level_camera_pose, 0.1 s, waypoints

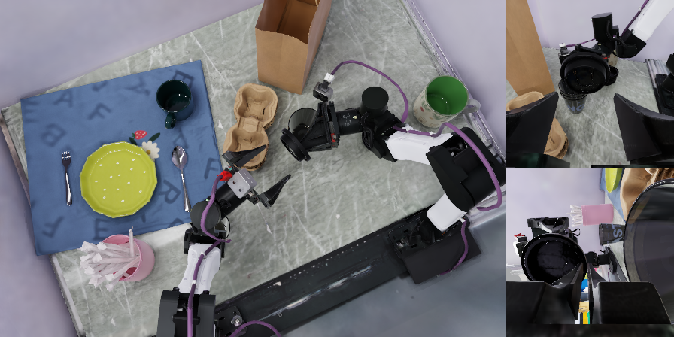R 102 1145 305, -98 10 -15, 10 99 -1, 8. L 37 1091 250, 77 -14 63, 63 -3 -77, 83. Camera 1309, -1 98 21, 100 1 0
R525786326402510485510599499008 L509773313577486563563497423083

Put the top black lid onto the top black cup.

R523784326401502485502600500006 L510772315573485566567498425083
